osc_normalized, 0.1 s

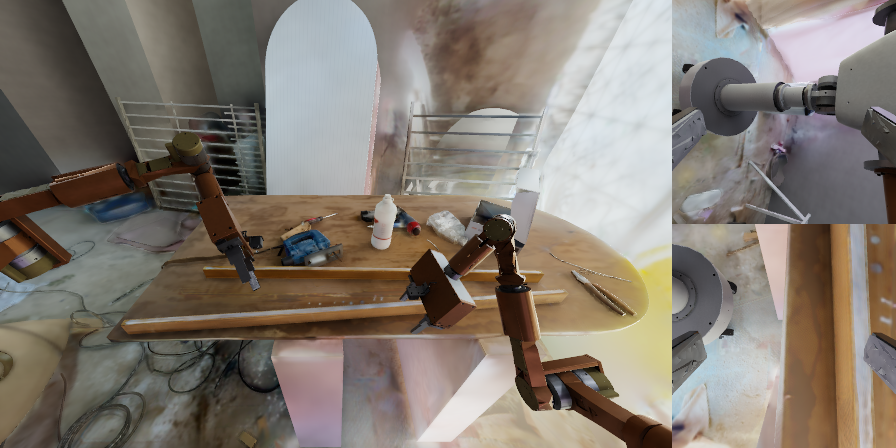R 595 -192 103, -3 43 -90, 100 5 -1, 84. L 546 161 277, -70 -51 -51, -52 -13 84, 84. Base. Camera 247 -1 614, 82 0 -57, 0 -100 1

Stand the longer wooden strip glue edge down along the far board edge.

[0.000, 0.000, 0.000, 0.000, 0.000, 0.000, -0.99, 0.000, 0.000, 0.000, 0.000, 0.000, 0.000, -1.00, 0.029, 0.012, 0.002]
